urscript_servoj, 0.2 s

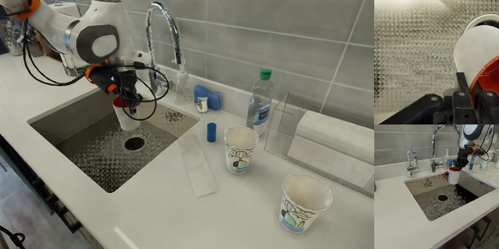R joints 11 18 -1 -122 7 143 11, 573 117 68, 3 7 -100, 9 99 8, 6. Camera 219 -460 498, 58 53 -62, 64 -76 -5
servoj([0.1970, 0.3131, -0.0151, -2.1370, 0.1176, 2.5018, 0.1888])
rq_move(237)

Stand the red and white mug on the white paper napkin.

servoj([0.1606, 0.2338, -0.0434, -2.1883, 0.1249, 2.4524, 0.1926])
rq_move(255)
